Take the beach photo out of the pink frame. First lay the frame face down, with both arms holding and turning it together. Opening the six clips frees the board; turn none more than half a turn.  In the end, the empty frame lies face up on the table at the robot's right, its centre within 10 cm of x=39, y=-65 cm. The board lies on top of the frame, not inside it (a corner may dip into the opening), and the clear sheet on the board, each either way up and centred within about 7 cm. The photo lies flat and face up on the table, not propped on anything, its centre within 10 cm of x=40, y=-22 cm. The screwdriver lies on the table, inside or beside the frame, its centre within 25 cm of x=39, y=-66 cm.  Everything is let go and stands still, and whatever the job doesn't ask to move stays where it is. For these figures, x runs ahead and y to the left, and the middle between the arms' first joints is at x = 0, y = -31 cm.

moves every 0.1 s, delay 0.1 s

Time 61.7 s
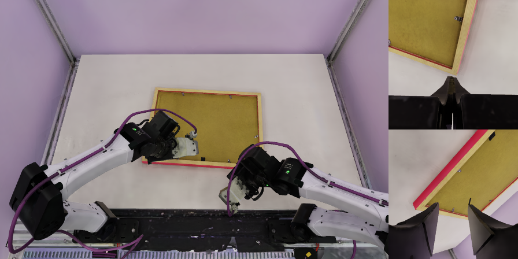C560 R536717341462586534435449556040 L470714355521592532524527407000

L502501521486442492500
L504502524488441493500
R499502501498503500500 L506502525489440494500
R497502502496505500500 L505502527490439495500
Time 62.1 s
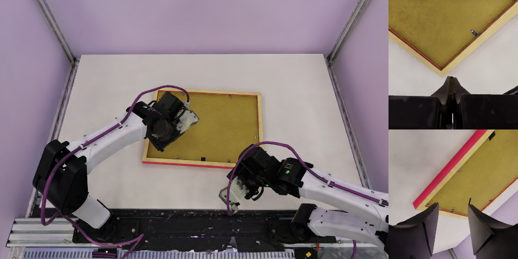C560 R536717341462586534435449557040 L473715361514595528566512426000

R491505505490513500508 L504502528490438496500
R484506509484520501508 L503503528490438497500
R476507513477530502506 L503503527490439498500
R473510513472538503500 L503504525489439498500
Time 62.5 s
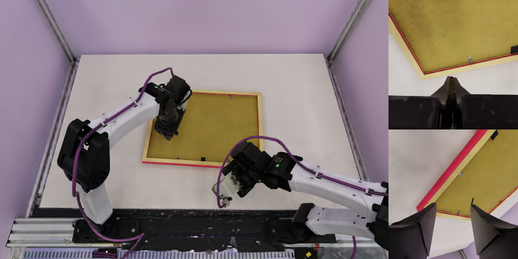C560 R533719343467589531442455568048 L477716370505597523596502472000

R473513512467543503500 L505506522487440496500
R474515509464546503500 L507509518486441494500
R480516503466542502500 L512514512483442490500
R484515498468537501500 L518518508481443486500
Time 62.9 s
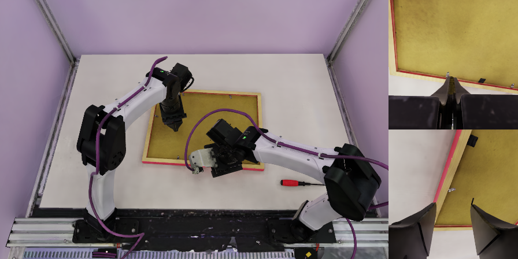C560 R521722352474595517482478596048 L482720380501599513594495533000

R492515491474527500500 L521521505482448484500
R496513489480519500500 L523522504483452483500
R501512488486511500500 L521522505487462485500
R502511489490506500500 L519526504489470488500
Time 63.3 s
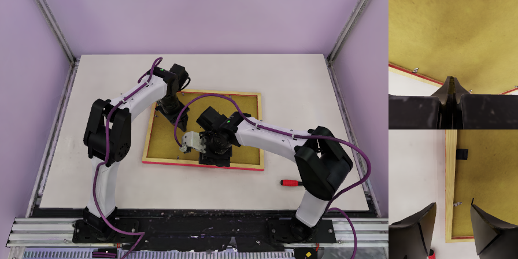C560 R518726353475597507503494600048 L488725381511599502572490569000

R502511492492503500500 L513528503492480492500
R503513493494502499500 L508528502495487496500
R503516494494501499500 L504524501497493498500
R504518494495500499500 L502520501498496499500
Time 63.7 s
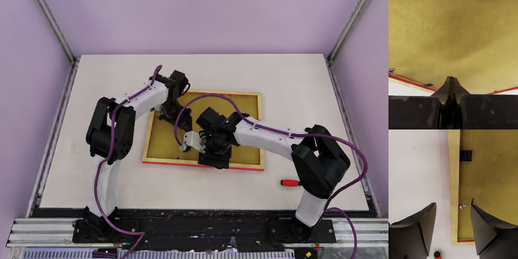C560 R518728352475597505507497600048 L493733382519598499555490583000

R505521493495500499500 L500518500
R506523492495500499500 L498518498
R505523492495500499500 L495518496497499501500
R505522493495500499500 L494518494497500501500
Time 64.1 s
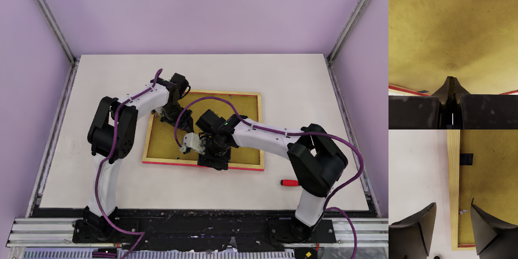C560 R518731352475597505507497600048 L494735383521598500554488584000

R504520493495500499500 L493519493497500501500
R505519493495500499500 L492521490497500501500
R505516493495500499500 L491524489
R506514492495500499500 L490527488
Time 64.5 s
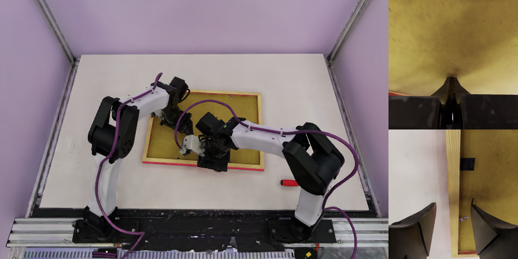C560 R517735352475597505508497600048 L494739382523597499553488584000

R506512492495500499500 L487531486497500503500
R506511491495500499500 L486536485497500505500
R507510491494500498500 L485537484496501507500
R507510491494499498500 L484539483495501508500
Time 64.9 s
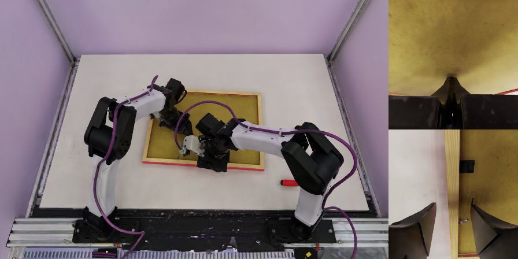C560 R517736352474596505508496600048 L494739382528596503551483584000

R507509491494499498500 L484539483494501509500
R507508492495499498500 L484539483493501509500
R506505493496499498500 L483539483493501510500
R505504494497499498500 L483539483493501510500
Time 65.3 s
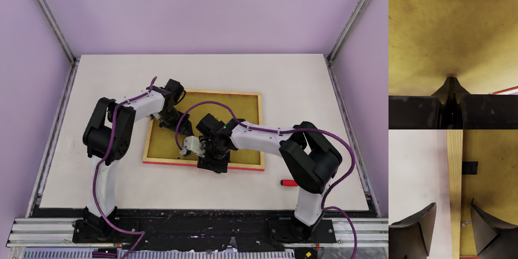C560 R517737352474597503508499600048 L494739382529596503551482584000

R505504494497499498500 L483539483493501510500
R505504494497499498500 L483539483493501511500
R505504494497499498500 L483539483493501511500
R505504494497499498500 L483539483493501511500
R505504494498499498469 L483539483493501511500
R505504495498499498469 L483539483493501511500
R504504494497500498477 L483539483493501511500
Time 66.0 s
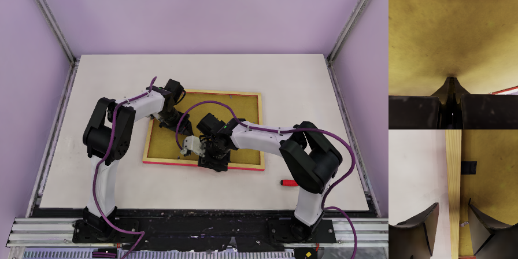C560 R518737353474596504508498600019 L494739382529596503551482584000

R503504492496499498500 L483539483493501511500
R502504494497499498500 L483539483493501511500
R502504495497499498500 L483539483493501511500
R505505495497499498500 L483539483493501511500
R509505495497499498500 L483539483493501511500
R516505494497499498500 L483539483493501511500
R522505494497499498500 L483539483493501511500
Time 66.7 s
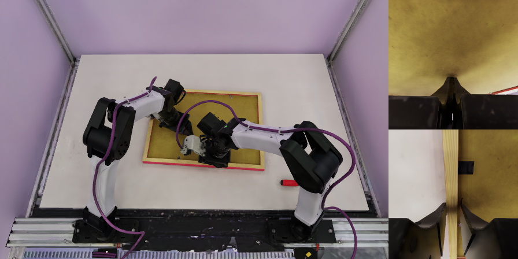C560 R518737353473596503507499600018 L494739382529596503551481584000

R529505493497500497500 L483539483493501511500
R536506493498500495500 L483539483493501511500
R541506493498501493500 L483539483493501511500
R544506493498501492500 L483539483493501511500
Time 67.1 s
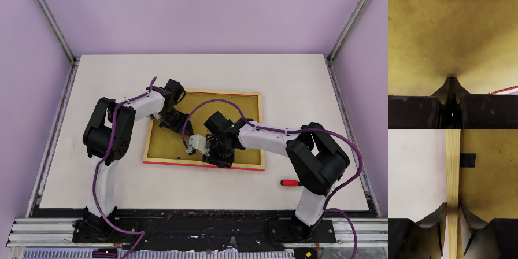C560 R521737352467594502506500600017 L494739382530595503551481584000

R544507493499501491500 L482539483493501511500
R544507493499501491500 L482539482493501512500
R542507493499500490515 L482539482493501512500
R542507494499501489515 L480539483493501513500
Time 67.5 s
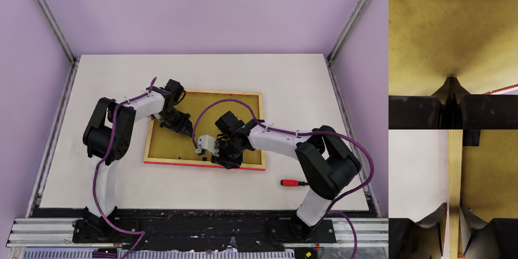C560 R527737351465593501505501600021 L495739382531595504551480584000

R539506495499501488511 L479538483493500513500
R537505498500502488500 L478538482492500513500
R535498498501502488507 L478538482492500513500
R533492498501502488507 L478539482492500513500
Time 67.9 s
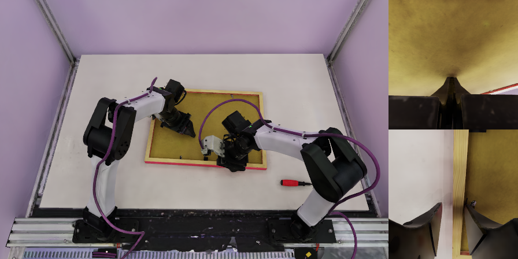C560 R531736350465594499504503600033 L496739382532595504551479583000

R530484499501502488505 L478538482492500513500
R523477502502502491500 L478538482492500513500
R514473505504501494500 L478538482492500513500
R509470507505501496500 L477539482492500514500
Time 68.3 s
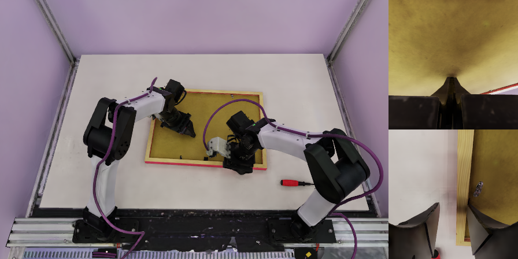C560 R538736349473596497506505600038 L496739382532595504551479583000

R505473507505500498500 L477539482492500514500
R503478508505501499500 L477539482493500514500
R498480514507500500500 L477539482493500514500
R496481518509501502500 L477539482493500514500
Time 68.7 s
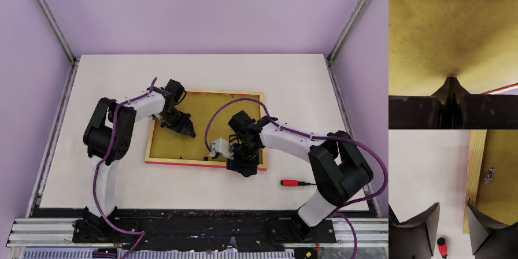C560 R541734345477597491506510599038 L496739382532595504551479583000

R494481520510501502500 L477539482493500514500
R494481520510501503500 L477539482492500514500
R494483519510500502500 L477539482492500514500
R496488513507500502500 L477539482493500514500
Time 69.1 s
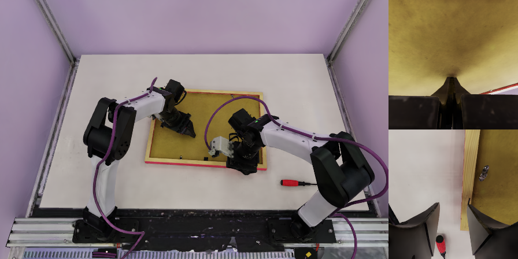C560 R540730348476597497506505600038 L496739382532595504551479583000

R499496507504500500500 L477538482493500514500
R500501502 L477539482493500514500
R500502501 L477539482492500514500
R499502501 L477539482493500514500
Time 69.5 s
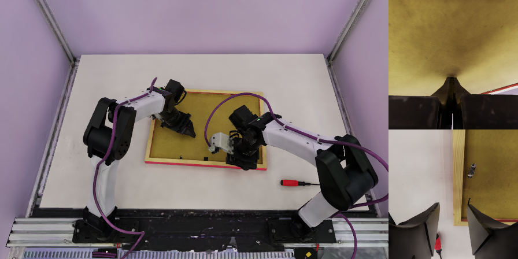C560 R540729350476597500507502600038 L496739382532595504551479583000

R498502500 L477539482493500514500
R498502500 L477539482493500514500
R499502500 L477538482492500514500
L477539482492500514500
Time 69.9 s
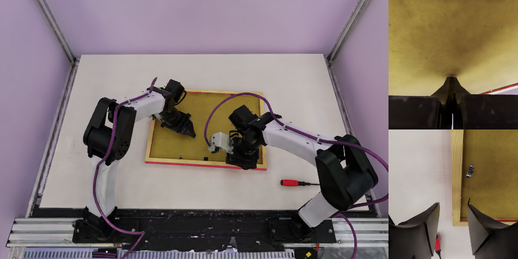C560 R540728350475597501507501600038 L496739382532595504551479583000

R500502499 L477538482493500514500
R500502498 L477539482493500514500
R500502498 L477539482493500514500
R500502498 L477539482492500514500
R500501498 L477539482492500514500
R500501498 L477538482493500514500
R500501498 L477538482493500514500
R500501498 L477538482493500514500
R501501498 L477539482493500514500
R503499503499501500500 L477539482493500514500
R506496507499503500500 L477538482493500514500
R510492516499510500500 L477539482492500514500
R514488524499518500500 L477538482492500514500
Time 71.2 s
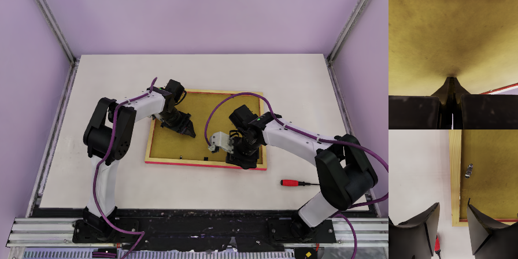C560 R541729351476597501509501600038 L496739382532595504551479583000

R517487532500531500500 L477539482493500514500
R520489533499542500500 L477538482493500514500
R522492532499551499500 L477538482493500514500
R522494533499557499500 L477539482492500514500
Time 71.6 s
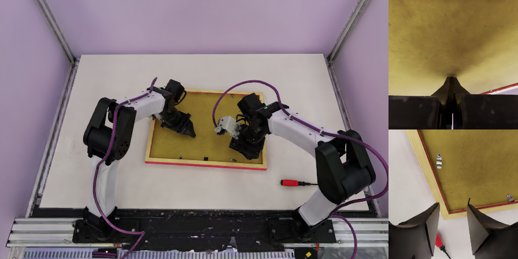C560 R545726360476597507535501594038 L496739382532595504551479583000

R521494535500560499500 L477539482493500514500
R520494538501562499500 L477538482493500514500
R520494540502563499500 L477538482493500514500
R520494540503563499500 L477539482492500514500
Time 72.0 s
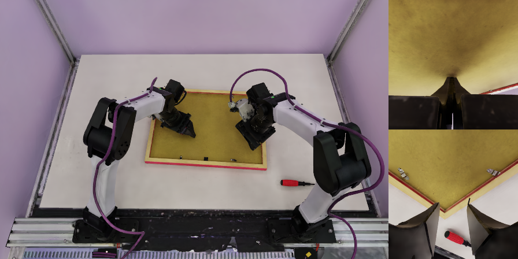C560 R552726370486598516583502556038 L496739382532595504551479583000

R522495542503558499510 L477538482493500514500
R525496544503552499510 L477538482493500514500
R525502542503541499508 L477539482493500514500
R525508536502531498500 L477539482493500514500
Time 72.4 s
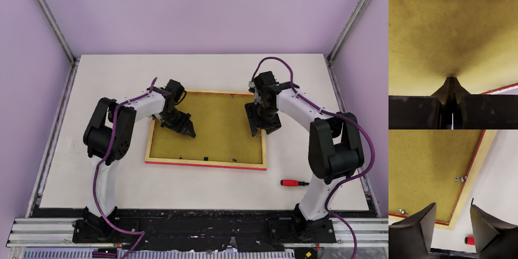C560 R558726382496597523599502510047 L496739382532595504551479583000

R519514525501519498500 L477539482493500514500
R514517520502511498500 L477538482492500514500
R509517516503506498500 L477538482492500514500
R506515514504504498500 L477539482493500514500
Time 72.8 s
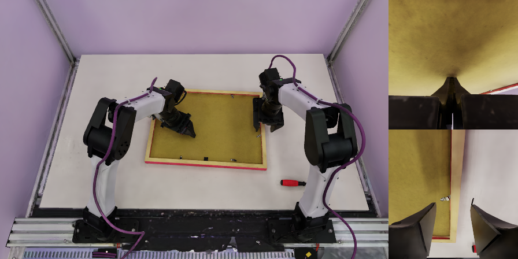C560 R562731386500598520600501497048 L496739382532595504551479583000

R505515511504504498500 L477538482493500514500
R506515507503504498500 L477539482493500514500
R507515503502503498500 L477539482493500514500
R507514502501503498500 L477538482493500514500
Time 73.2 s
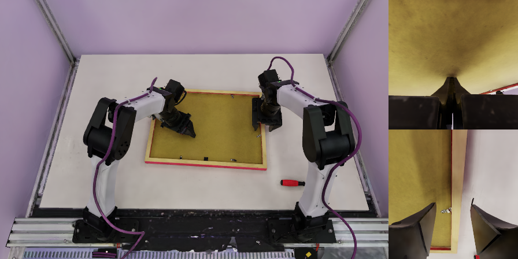C560 R561735388499597522600502496048 L496739382532595504551479583000

R507511502502503498500 L477538482492500514500
R507509503501503498500 L477539482492500514500
R507506502501503498500 L477539482493500514500
R507505502501503498500 L477539482493500514500
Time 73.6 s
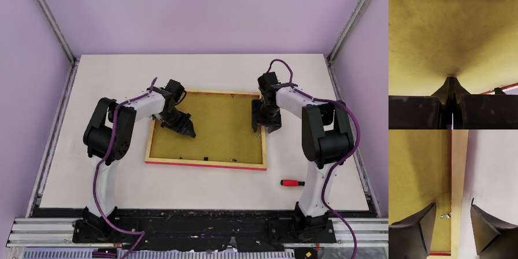C560 R561737388499597523600502496048 L496739382532595504551479583000

R507504502501503498500 L477539482493500514500
R507504502501503498500 L477539482492500514500
R506504502501503498500 L477539482492500514500
R506504502501502498500 L477539482493500514500
R506504502 L477538482493500514500
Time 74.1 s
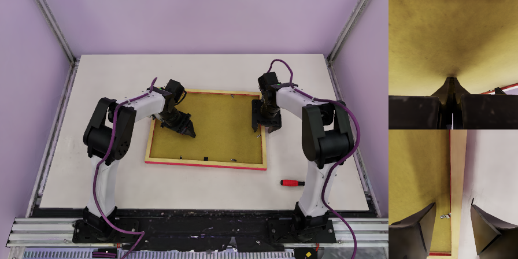C560 R561737388499597523600502495048 L496739382532595504551479583000

R506504501 L477539482493500514500
R506504501501501498469 L477539482493500514500
R506504501501501498469 L477539482492500514500
R507505499501501497477 L477538482492500514500
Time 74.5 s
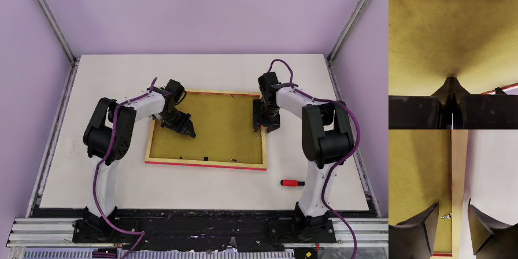C560 R561737389499597524600502494030 L496739382532595504551479583000

R505505496 L477538482492500514500
R505506495 L477539482492500514500
R505506493 L477539482492500514500
R505506490 L477539482492500514500
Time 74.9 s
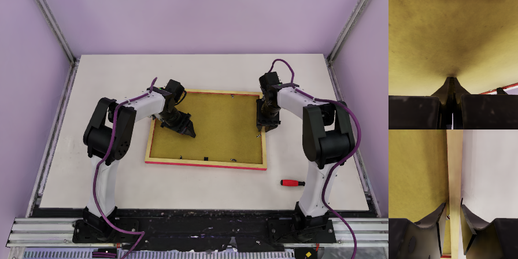C560 R562737389499597525600502493019 L496739382532595504551479583000

R505507487498500497500 L477538482492500514500
R505507480498500497500 L477538482492500514500
R504507474497500497500 L477539482492500514500
R504507467496500497500 L477538482492500514500
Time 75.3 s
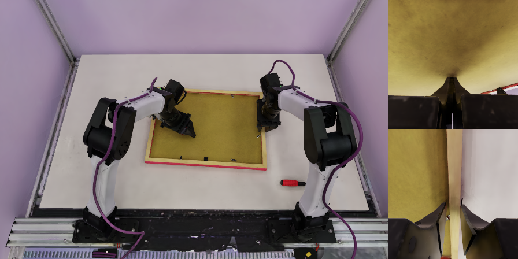C560 R562737389499595530600504493019 L496739382532595504551479583000

R503508461493499496500 L477538482492500514500
R503508456491499496500 L477538482492500514500
R502508452490499496500 L477538482492500514500
R501508450489498496514 L477539482492500514500
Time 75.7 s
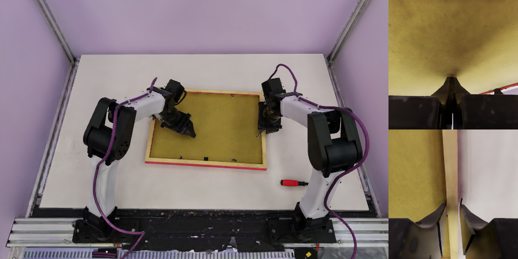C560 R563737386500594535600504491018 L496739382532595504551479583000

R500508448488498497515 L477538482493500514500
R499508448487498497511 L477539482493500514500
R494509447486497500500 L477539483493500514500
R492507449485496500500 L476538484493500514500
